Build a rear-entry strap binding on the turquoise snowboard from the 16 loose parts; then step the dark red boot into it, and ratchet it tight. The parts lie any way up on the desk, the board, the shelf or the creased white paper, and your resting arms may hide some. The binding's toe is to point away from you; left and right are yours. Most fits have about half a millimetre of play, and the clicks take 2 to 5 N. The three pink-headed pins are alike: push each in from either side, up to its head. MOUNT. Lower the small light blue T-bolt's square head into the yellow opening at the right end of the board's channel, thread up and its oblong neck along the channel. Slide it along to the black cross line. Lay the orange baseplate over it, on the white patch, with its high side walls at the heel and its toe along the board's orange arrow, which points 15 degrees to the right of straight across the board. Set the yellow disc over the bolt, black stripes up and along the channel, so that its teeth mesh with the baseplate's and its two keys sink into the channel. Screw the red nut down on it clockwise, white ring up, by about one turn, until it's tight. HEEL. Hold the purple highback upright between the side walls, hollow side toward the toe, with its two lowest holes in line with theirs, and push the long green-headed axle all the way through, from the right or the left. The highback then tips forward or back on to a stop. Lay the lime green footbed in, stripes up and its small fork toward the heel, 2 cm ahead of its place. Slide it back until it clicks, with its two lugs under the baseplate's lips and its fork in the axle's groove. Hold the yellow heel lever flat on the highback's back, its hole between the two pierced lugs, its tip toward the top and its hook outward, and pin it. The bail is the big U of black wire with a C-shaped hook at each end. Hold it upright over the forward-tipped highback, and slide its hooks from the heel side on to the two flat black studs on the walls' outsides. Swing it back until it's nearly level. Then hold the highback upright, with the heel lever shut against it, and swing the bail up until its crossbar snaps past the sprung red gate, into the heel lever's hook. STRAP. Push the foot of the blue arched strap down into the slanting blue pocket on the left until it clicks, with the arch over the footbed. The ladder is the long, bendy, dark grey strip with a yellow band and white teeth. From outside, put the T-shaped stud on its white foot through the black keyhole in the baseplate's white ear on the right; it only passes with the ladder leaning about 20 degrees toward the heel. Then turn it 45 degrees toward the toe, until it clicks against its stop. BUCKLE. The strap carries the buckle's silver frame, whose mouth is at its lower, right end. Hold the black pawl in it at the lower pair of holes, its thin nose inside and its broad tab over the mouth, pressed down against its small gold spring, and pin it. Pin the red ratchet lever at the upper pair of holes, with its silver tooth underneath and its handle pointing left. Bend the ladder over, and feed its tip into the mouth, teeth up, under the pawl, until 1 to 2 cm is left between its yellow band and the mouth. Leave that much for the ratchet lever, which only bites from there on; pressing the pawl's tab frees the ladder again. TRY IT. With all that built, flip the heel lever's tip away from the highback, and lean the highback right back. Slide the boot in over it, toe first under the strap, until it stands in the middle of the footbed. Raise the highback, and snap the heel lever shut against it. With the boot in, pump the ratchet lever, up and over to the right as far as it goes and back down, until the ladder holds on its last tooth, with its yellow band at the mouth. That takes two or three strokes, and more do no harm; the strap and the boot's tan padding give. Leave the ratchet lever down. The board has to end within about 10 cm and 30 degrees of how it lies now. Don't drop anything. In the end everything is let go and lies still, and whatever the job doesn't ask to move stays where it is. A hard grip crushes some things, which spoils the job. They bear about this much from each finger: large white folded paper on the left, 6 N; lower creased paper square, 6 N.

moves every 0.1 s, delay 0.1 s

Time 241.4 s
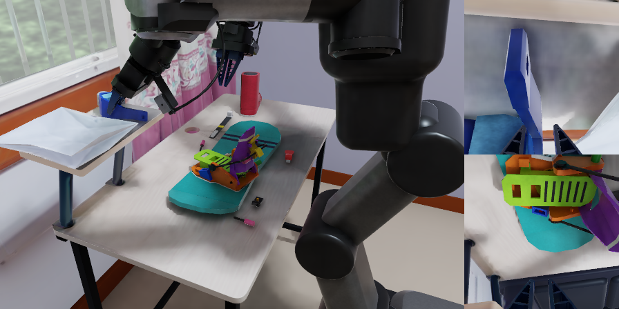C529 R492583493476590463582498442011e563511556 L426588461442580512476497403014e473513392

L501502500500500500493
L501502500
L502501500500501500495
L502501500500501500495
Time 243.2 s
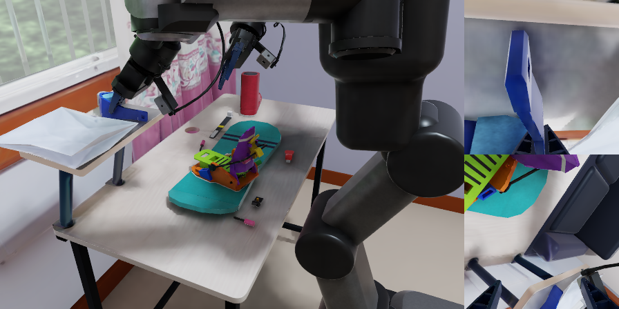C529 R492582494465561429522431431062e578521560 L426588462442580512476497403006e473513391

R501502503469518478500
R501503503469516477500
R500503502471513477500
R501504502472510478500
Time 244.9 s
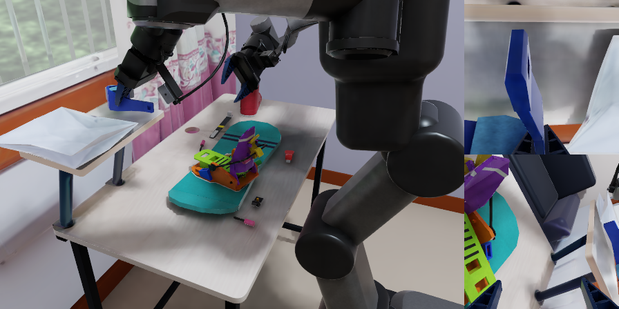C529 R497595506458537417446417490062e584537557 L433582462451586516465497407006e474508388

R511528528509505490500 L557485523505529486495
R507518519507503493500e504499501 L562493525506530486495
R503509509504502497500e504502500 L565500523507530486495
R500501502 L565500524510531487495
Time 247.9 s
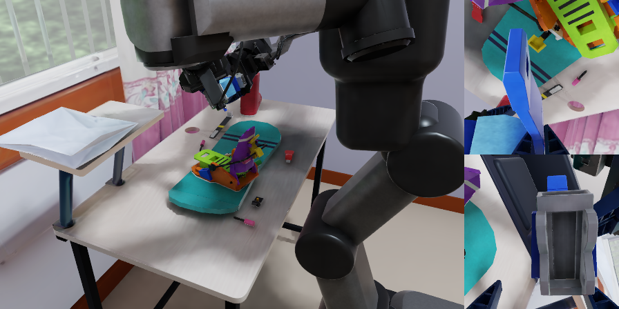C529 R490588492460525412457410494062e580545553 L487587480523583551411539477006e475519377

R493494479496498502500
R495499484
R497501490
R499501495500499500460
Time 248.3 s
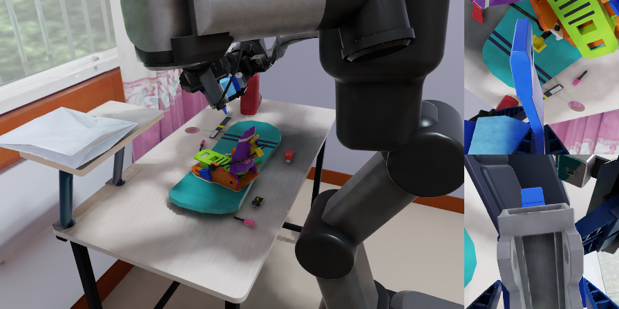C529 R487586485461520410460408497062e577549550 L487587480523583551411539477006e475519377

R500501497500499500460
R501501498500500500460
R501501498500500500460
R501501498500499500460
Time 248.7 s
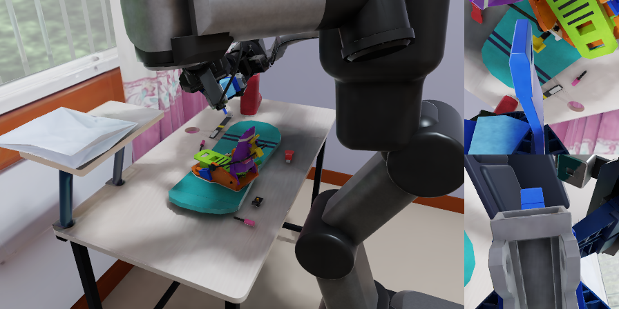C529 R486586485461520410460408497051e577549550 L487587479523583551411539477006e475519377

R501501499
R501501499
R501501499
hold
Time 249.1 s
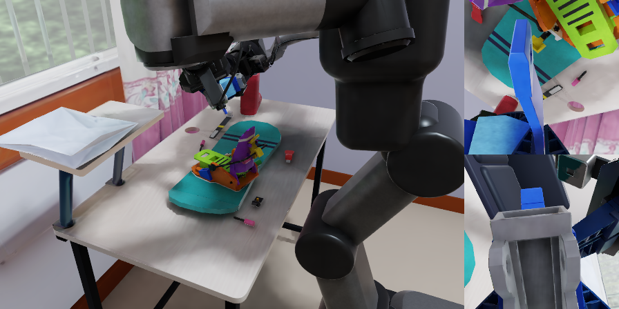C529 R486586485461520410460408497051e576549550 L487587479523583551411539477006e475519377

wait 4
L500499500501500500514
L500499500501500500514
L500500499500500500510
R499499501 L500502498
R499499501 L500502498
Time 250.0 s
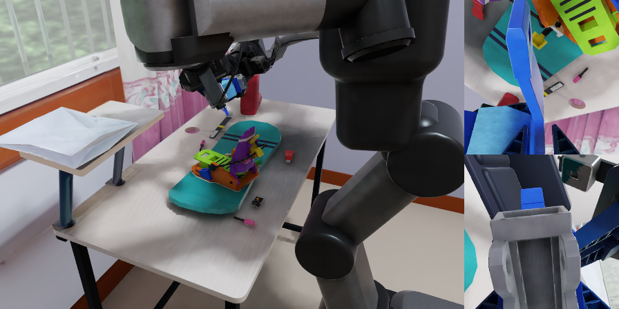C529 R487586484462520410460408497051e576549550 L487587480523582552411539478019e475519377

R499499501 L500502499
hold
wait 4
L498495497
L497491494
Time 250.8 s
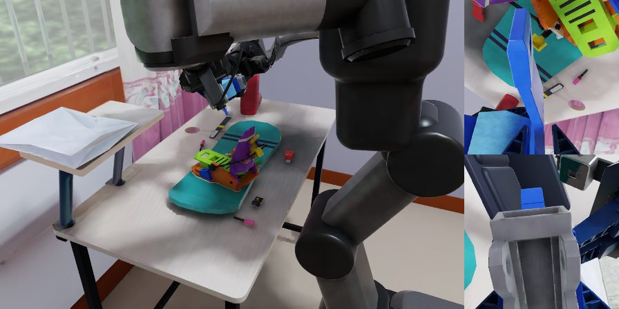C529 R487586484461520410460408497051e576549550 L487587480523583551411539477019e475519377

R496503500505498504490 L495482488
R493506499510495509490 L494476484
R486511498518489518490 L488483473499497501500
R482516497525485525490 L486493464497495502500
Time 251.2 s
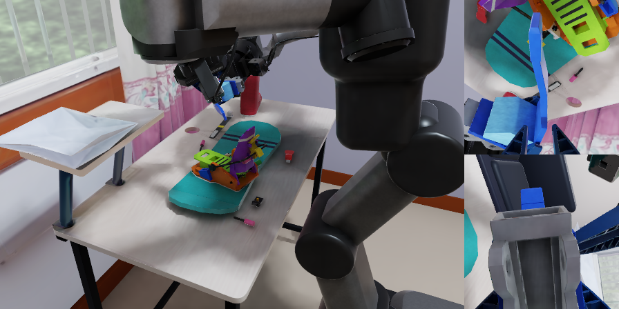C529 R485589484464526410471406484051e573548549 L484581473523583551411539476019e477515371

R477516496527481527490 L485508454496494503500
R477517496527478527490 L484515450496493503500e520496463
R476516496526475527490e457496478 L488515460496494502500e517499472
R476517496525472526490e457496473 L492510474497496502500
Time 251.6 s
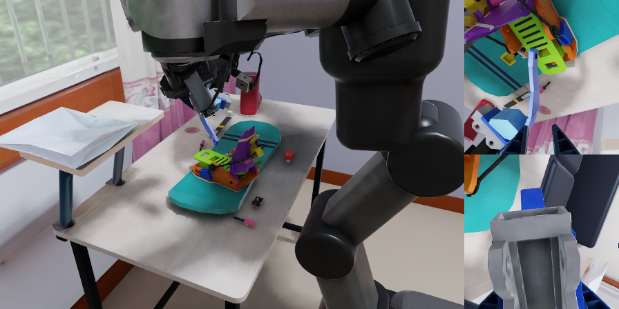C529 R477597484475550417519419445051e558545545 L477584455515586548412534466019e483511358

R476515495521473523490 L497503488
R479516495519474520490 L499500497
R489519495513482512490
R496519493507490506490
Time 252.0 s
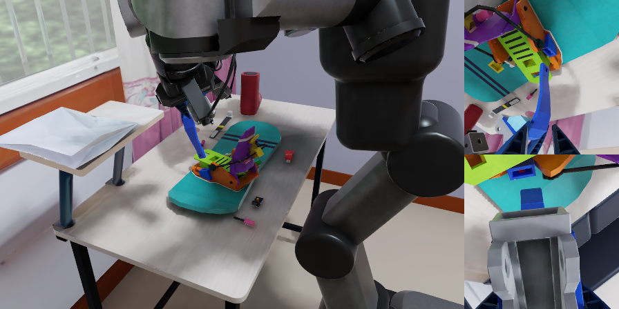C529 R469605483486568428563450441051e543543535 L476586450513588547413532464019e486510354

R502517495503495503490
R503512496
R503507499
R502504500
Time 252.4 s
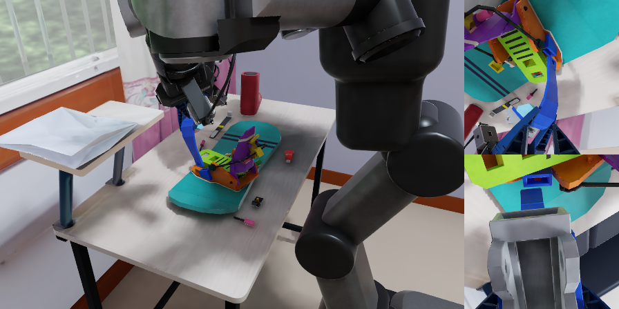C529 R468610481487570430569456443051e540544531 L476586450513588547413532464019e486510354

hold
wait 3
R503502499500500498490
R504503498499500496490
R503502498498500496490
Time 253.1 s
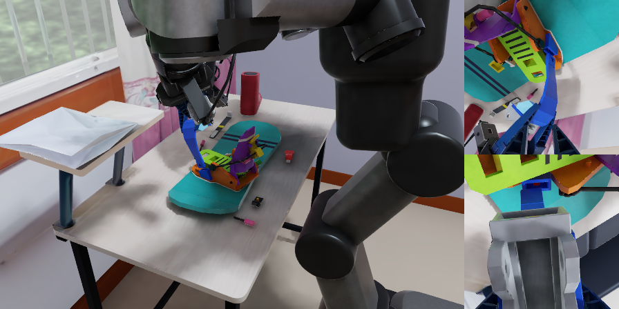C529 R469611481488570430569455443051e540544531 L476585450513588547412532464019e485510354

R501501498
R501502498
R501503498
R501503498
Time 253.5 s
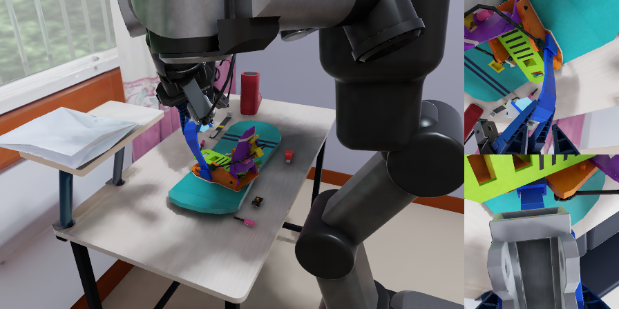C529 R470612481490570429567452444050e539545529 L476585450513588547412532464019e485510354

R502503498
R502504499
R502505499
R502504499
